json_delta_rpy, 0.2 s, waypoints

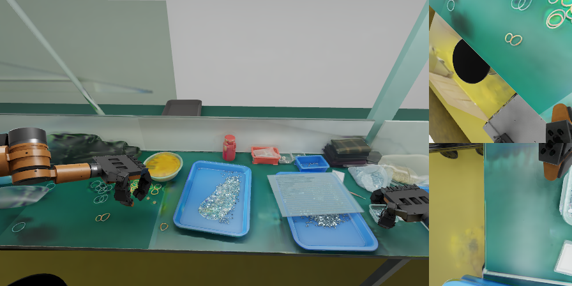R 579 -679 831, -7 1 -100, -75 66 6, 68, tips -90 -66 155, -124 -148 148, -100 -168 147, -38 -91 42, -19 -109 34. L 580 299 935, -40 4 -92, 91 -8 -40, 48, tips -96 74 149, -101 123 152, -77 141 150, -38 91 41, -19 109 34. Base. Camera 93 2 1553, 81 0 -59, 0 -100 0

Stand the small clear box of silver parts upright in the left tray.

{"right": {"position": {"x": -0.2, "y": 0.5, "z": 11.6}, "grip": 0.44, "thumb": {"thumb_x": 0.0, "thumb_y": 0.1, "thumb_z": 0.0}, "index": {"index_x": 0.1, "index_y": 0.1, "index_z": 0.0}, "middle": {"middle_x": 0.1, "middle_y": 0.1, "middle_z": 0.0}, "ring": {"ring_x": 0.0, "ring_y": -0.1, "ring_z": 0.1}, "little": {"little_x": -0.2, "little_y": -0.2, "little_z": -0.3}}, "left": {"position": {"x": 0.1, "y": -0.1, "z": 0.1}, "thumb": {"thumb_x": -0.1, "thumb_y": -0.4, "thumb_z": 0.4}, "index": {"index_x": 0.2, "index_y": -0.2, "index_z": 0.0}, "middle": {"middle_x": 0.3, "middle_y": -0.4, "middle_z": 0.0}, "ring": {"ring_x": 0.2, "ring_y": 0.0, "ring_z": 0.7}, "little": {"little_x": -0.1, "little_y": 0.2, "little_z": 0.0}}}
